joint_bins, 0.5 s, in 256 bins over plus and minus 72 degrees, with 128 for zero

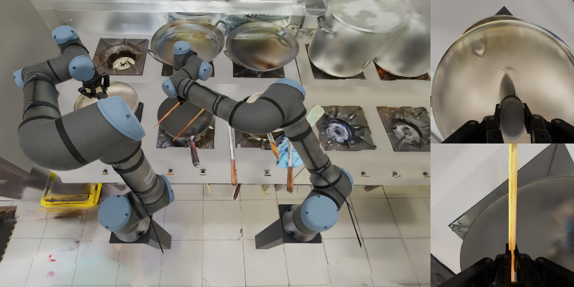R joints -42 -142 -53 -77 101 84, 600 186 94, -16 11 -98, -60 -80 1, 6. L joints -58 -96 -100 -74 90 -17, 514 521 240, 0 0 -100, 75 -67 0, 35. Camera -173 32 1069, 48 -2 -88, 0 -100 2

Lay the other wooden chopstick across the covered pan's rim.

128 128 127 129 128 128 1 128 128 128 128 128 128 1
